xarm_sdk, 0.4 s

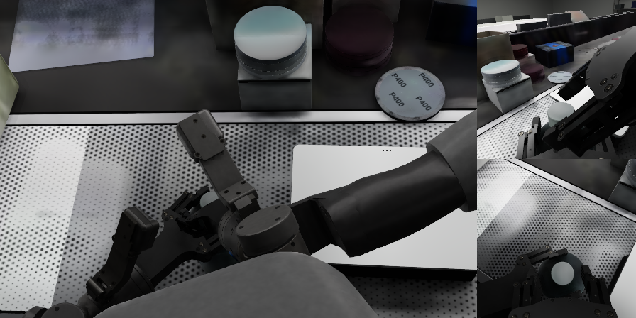R 413 -17 203, 68 18 -71, 24 -97 -1, 61. L 421 -27 165, 46 -89 -8, -89 -46 -1, 58. Camera 4 -4 948, 52 -8 -85, -29 -95 -9
right.set_servo_cartesian([412.8, -16.5, 202.9, -179.0, -44.9, 12.9])
right.set_gripper_position(714)
left.set_servo_cartesian([421.2, -26.8, 164.7, -174.9, -85.5, -67.8])
left.set_gripper_position(680)

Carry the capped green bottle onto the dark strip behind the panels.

right.set_servo_cartesian([421.0, -28.4, 202.3, -179.6, -47.7, 46.3])
right.set_gripper_position(724)
left.set_servo_cartesian([421.4, -25.8, 161.0, -177.8, -85.0, -64.8])
left.set_gripper_position(214)
